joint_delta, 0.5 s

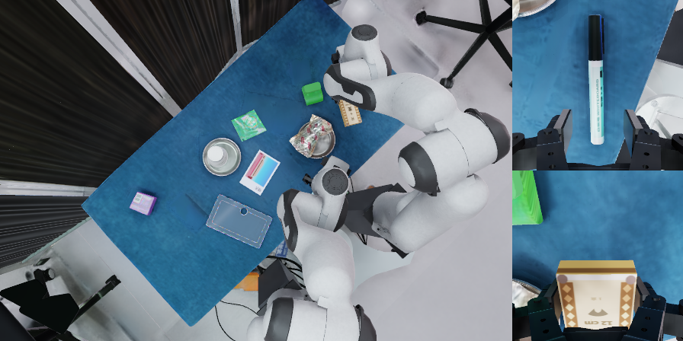R joints 2 11 -21 -138 10 131 -46, 401 -383 87, -24 16 -96, -46 -89 -3, 53. L joints -45 3 -12 -152 -1 156 -29, 234 -104 86, -1 -2 -100, -95 -33 1, 42. Camera 312 105 1496, 8 -6 -99, -67 -74 0

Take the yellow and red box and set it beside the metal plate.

R492582497542477521414460 L489566513528553530439501
